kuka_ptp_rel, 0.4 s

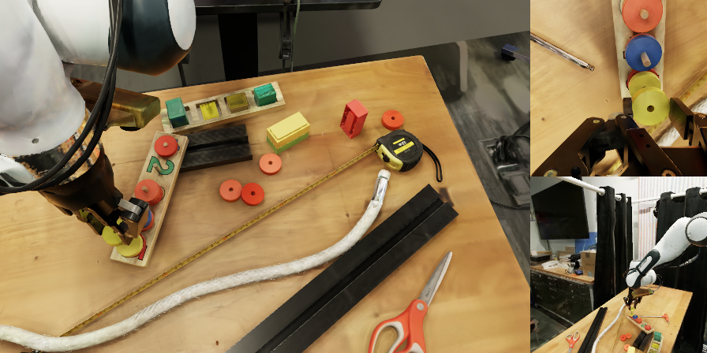R joints -14 41 5 -101 -1 149 10, 682 -104 83, 12 2 -99, 33 94 6, 35. Camera 869 92 601, -46 0 -89, 0 100 0

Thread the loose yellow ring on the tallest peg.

PTP_REL {A1 0.12, A2 0.56, A3 -0.02, A4 0.50, A5 -0.06, A6 0.07, A7 0.11}
GRIP(0.0)
